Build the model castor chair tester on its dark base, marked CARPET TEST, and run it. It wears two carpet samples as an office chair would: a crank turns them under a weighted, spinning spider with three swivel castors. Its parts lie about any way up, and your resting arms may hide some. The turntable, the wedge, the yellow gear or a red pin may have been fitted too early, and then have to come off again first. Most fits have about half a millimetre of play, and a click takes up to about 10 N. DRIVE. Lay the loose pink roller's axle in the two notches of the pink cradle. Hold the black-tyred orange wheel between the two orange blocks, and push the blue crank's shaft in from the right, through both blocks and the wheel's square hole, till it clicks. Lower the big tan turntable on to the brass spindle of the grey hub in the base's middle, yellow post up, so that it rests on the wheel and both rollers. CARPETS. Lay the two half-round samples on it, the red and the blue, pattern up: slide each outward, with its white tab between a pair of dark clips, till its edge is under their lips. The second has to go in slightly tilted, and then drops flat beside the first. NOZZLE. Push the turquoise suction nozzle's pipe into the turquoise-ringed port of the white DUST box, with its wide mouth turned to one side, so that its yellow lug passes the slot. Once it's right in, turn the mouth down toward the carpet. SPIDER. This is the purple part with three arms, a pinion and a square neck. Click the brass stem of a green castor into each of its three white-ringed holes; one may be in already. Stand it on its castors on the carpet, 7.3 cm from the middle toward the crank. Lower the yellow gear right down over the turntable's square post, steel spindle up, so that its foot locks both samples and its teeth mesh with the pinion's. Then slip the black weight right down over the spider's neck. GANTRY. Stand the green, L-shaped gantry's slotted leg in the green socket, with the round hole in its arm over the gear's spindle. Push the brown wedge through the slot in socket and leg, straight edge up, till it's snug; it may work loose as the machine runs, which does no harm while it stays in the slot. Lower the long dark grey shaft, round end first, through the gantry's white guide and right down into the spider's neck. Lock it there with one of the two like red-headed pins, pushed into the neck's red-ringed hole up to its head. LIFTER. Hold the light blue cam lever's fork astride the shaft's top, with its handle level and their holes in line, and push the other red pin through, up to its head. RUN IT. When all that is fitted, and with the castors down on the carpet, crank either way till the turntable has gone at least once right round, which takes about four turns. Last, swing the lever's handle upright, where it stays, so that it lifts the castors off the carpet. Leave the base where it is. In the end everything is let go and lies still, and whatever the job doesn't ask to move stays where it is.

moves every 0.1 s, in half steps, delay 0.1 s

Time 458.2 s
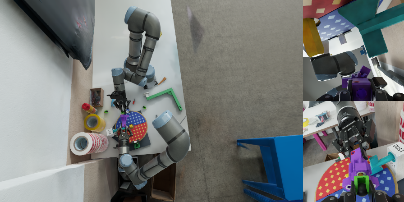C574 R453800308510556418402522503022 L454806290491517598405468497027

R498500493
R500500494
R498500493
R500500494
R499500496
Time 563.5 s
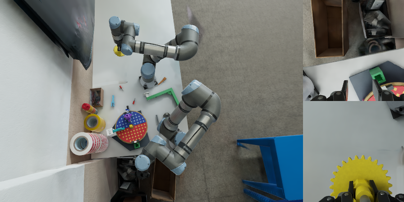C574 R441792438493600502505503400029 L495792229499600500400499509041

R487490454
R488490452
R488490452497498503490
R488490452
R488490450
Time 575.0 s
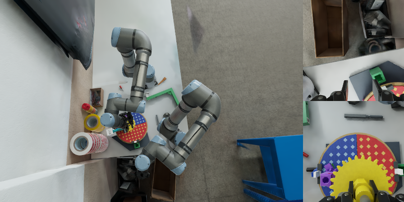C574 R465794287522597507530500405029 L495792229499600500400499509041

R504514499
R504516499
R504514499
R503512499
R503510499
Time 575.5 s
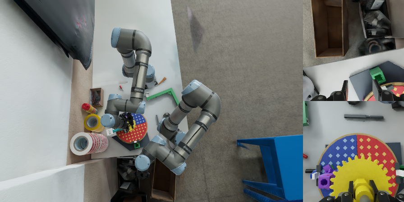C574 R465796287523597507530500405029 L495792229499600500400499509041

R503510499
R504508499
R504508499
R504508499
R504508499
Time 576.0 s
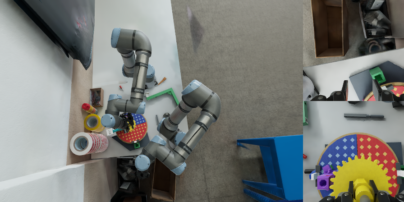C574 R465798287523597507530500405029 L495792229499600500400499509041

R503506499501500498490
R503506499
R503506499
R502506501
R502508501
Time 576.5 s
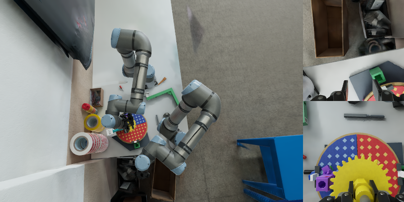C574 R465799287524597508530500405029 L495792229499600500400499509041

R502506501
R502504501
hold
hold
hold
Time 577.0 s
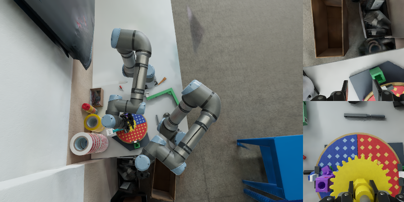C574 R465800287524597508530500405029 L495792229499600500400499509041

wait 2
R501506498
R503510497
R503514497
R503514499
R503514499
R500512500
R500512500
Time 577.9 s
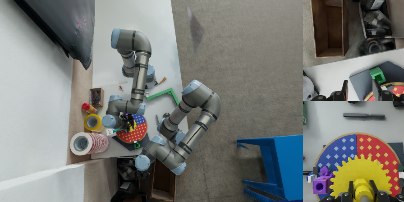C574 R466802287524597507530500405029 L495792229499600500400499509041

R500510500
R500510500
R500510500
R500516500
R500520500
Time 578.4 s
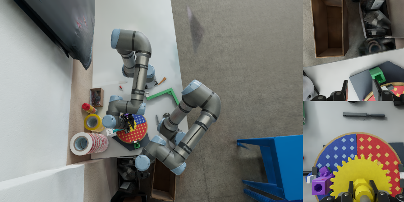C574 R466803287524597507530500405029 L495792229499600500400499509041

R500526500
R500528500
R500524500
R500524500
R500522500
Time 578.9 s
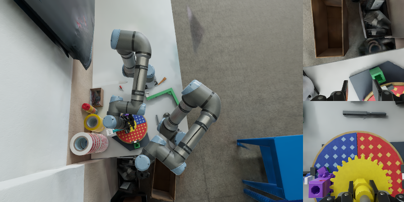C574 R466807287524597507530500405029 L495792229499600500400499509041

R500520500
R500520500
R500520500
R500520500
R500516500
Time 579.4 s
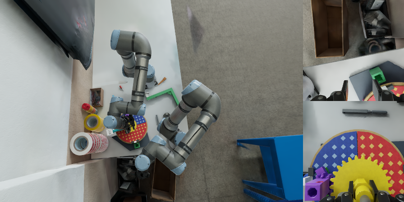C574 R466810287524597507530500405029 L495792229499600500400499509041

R500514500
R500512500
R500512500
R500510500
R500510500
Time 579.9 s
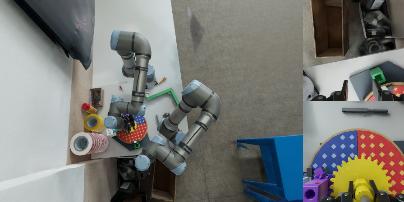C574 R466812287524597507530500405029 L495792229499600500400499509041

R500510500
R500510500
R500510500
R500510500
R500510500
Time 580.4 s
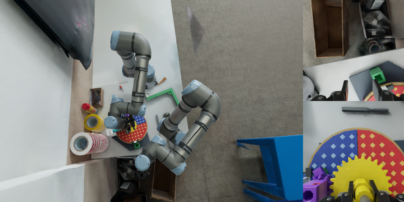C574 R466813287524597507530500405029 L495792229499600500400499509041

R500510500
R500508500
R500508500
R500508500
R500510500
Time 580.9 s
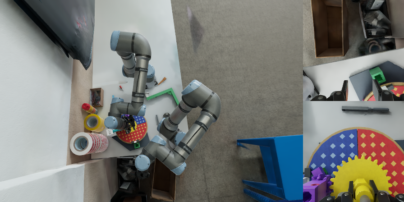C574 R466814287524597507530500405029 L495792229499600500400499509041

R500510500
R500510500
R500508500
R500506500
R500504500
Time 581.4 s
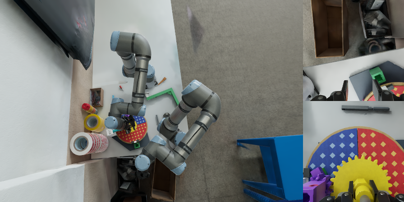C574 R466815287524597507530500405029 L495792229499600500400499509041

hold
hold
hold
R500502500
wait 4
R500502500499502502514
R500502500499502502514
R500502500500502500514
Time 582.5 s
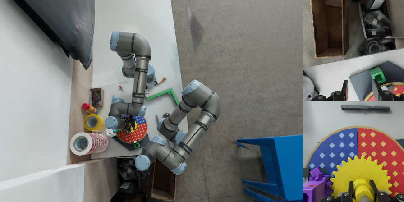C574 R466816287524597507530500404029 L495792229499600500400499509041

R499502502500500500514
R499502502500500500514
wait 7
R498486499
R494472498
R487438496
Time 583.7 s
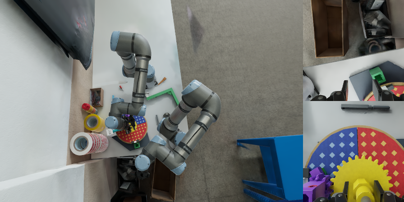C574 R466816287524597507529500404042 L495792229499600500400499509041

R478406491
R480418492
R485438493
R490462497
R494480498
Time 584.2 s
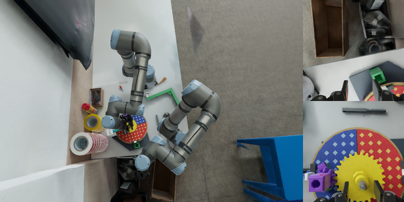C574 R463806286524597507529500404042 L495792229499600500400499509041

R496490499
R499494497
hold
hold
hold
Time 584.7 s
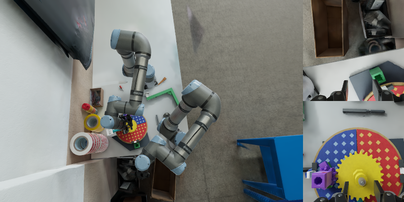C574 R463804286524597507529500404042 L495792229499600500400499509041

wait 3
L509496492504498501500
L516492484506498502500
L524488476510496503500
L528484471511496506500
L530482470511496506500
L532482470510496507500
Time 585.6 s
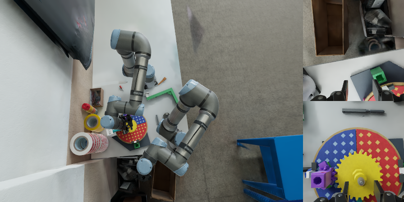C574 R463804286524597507529500404042 L497791227498600504400498507041

L532482470510496507500
L532480470511494506500
L530480470511494504500
L530478470511494504500
L531478468512494502500
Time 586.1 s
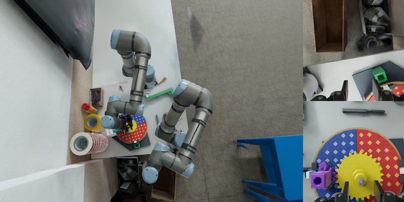C574 R463804286524597507529500404042 L502789222495599509400495505041

L531478468510494501500
L531478468510494501500
L531478468510494501500
L527480475510496501500
R503496503500498500500 L527480475508496500500
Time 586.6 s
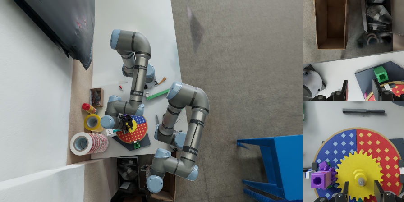C574 R463804286524597507529500404042 L507785218494599515400494501041

R507490504500496500500 L527478475509494499500
R508486507498492499500 L527476473509494499500
R511482506497490501500 L530476472509494497500
R513478506496490501500 L530476470509494497500
R513478506496490501500 L530474470509494497500
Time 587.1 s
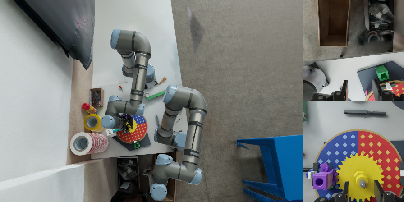C574 R464803287524597508532500405042 L511782214494598519400494498041

R513478506496490501500 L530474470509494497500
R511480506496492501500 L527478475509494497500
R514484509496490501500 L527478475508494496500
R516488509496488501500 L527478475508494496500
R520492510496486501500 L529476474508494494500
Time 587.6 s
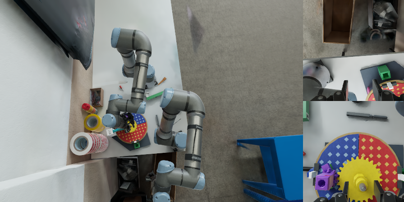C574 R465800288523597507536498407042 L514779210495597523400496495041

R523494514496484501500 L530474472506492494500
R525494514494482500500 L530474470507492492500
R525496514494482500500 L530472470507492492500
R526496512494482500500 L530472470507492492500
R522496511496486501500 L527476475506494494500
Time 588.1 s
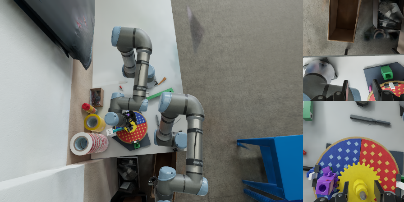C574 R469799290522597506544496410042 L519775205498596527400500491041

R520496510496486501538 L527476475506492494500
R520498510496486501538 L529478475506492494500
R522498511494484500538 L529476474505492491500
R522498511494484500538 L532476472505492491500
R524498510494482500530 L532474472506490489500
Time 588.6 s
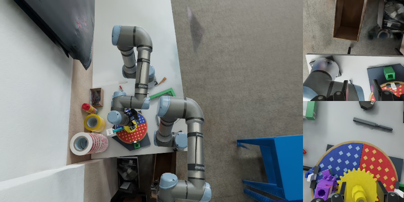C574 R472799291522597506551494414058 L523771202500595530401504487041

R524498510493482502514 L532474472506490489500
R524500510493482502500 L534474471506490489500
R520500508496486501500 L529478475503492490500
R518500510496486501500 L529478475503492490500
R518500510496486501500 L531480476501490490500
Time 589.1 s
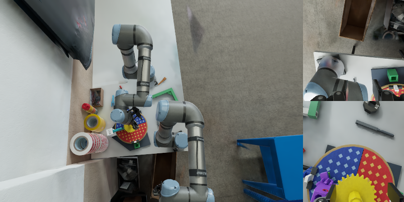C574 R475799293521598505557492418080 L528768198503595532402509483041

R518500510496484501500 L533480475501490490500
R520502508495484503500 L536480473501488490500
R520502508495482503500 L536480472500488487500
R520502508495482503500 L536478472500488487500
R520502508493482502500 L536478472500488487500
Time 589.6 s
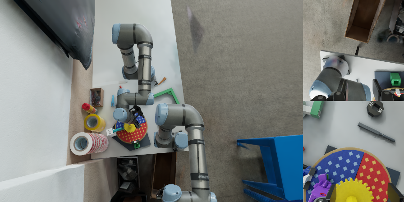C574 R478800294520598505564490424080 L533765194507594533404515478041

R517502507496486501500 L531482476501490490500
R518502508496486501500 L532486477499488489500
R518504508496484501500 L534488477499488489500
R520504508495482503500 L537490476497486489500
R520506508493480502500 L539492475495486488500
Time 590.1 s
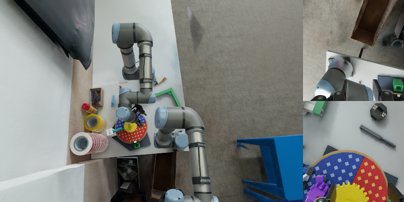C574 R481800295519598504570489429080 L537762190510594533406520473041

R522506509493480502500 L540492473495484488500
R522506509493480502500 L543492471495484488500
R518504508496484501500 L535494475497486491500
R518506508495484503500 L536498478494486492500
R518506508495482503500 L536502478492486491500
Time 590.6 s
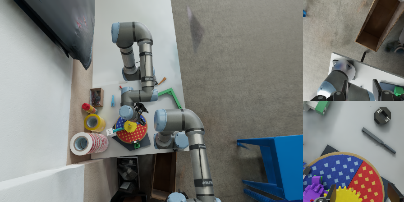C574 R484801297518598503576488437080 L543761187513594533410525465041

R520508508495480503500 L539506477492484491500
R523510507495478503500 L541510477490484491500
R523510507495478503500 L543510478490482491500
R521510507495480503500 L540510479490484493500
R521510507495480503500 L540514481489482494500
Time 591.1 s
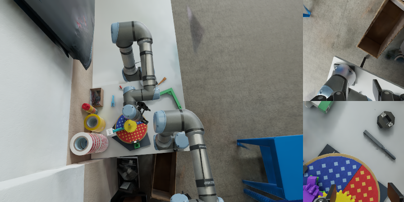C574 R488802298516599503583488446080 L549762183515594530414528457041

R521510507495480503500 L539518483489482494500
R521510507495478503500 L539522483489482496500
R521510507495478503500 L539526483489482496500
R521512507495478503500 L540528485489482496500
R521512507495478503500 L538528485488484498500
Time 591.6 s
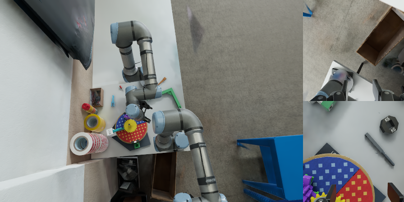C574 R490804299515599502588488454080 L554764180515595526419527448041

R521512507495480503500 L538530487488484498500
R521512507495480503500 L535532488487484500500
R521512507495480503500 L533534489487484502500
R521514507495480503500 L533536489487484502500
R519514506495480503500 L533536489487484502500
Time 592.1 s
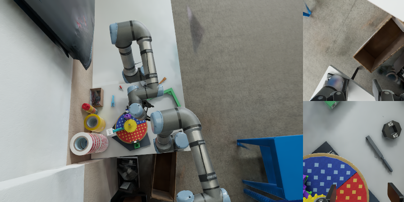C574 R494806300513599501593488465080 L560769178514597521424524439041

R519514506495480503500 L533536489487484502500
R517512505495482503500 L528530492489486501500
R517510505497482503500 L525532493491486503500
R517512505497482503500 L525534493491488503500
R517512505497482503500 L525536493490486505500
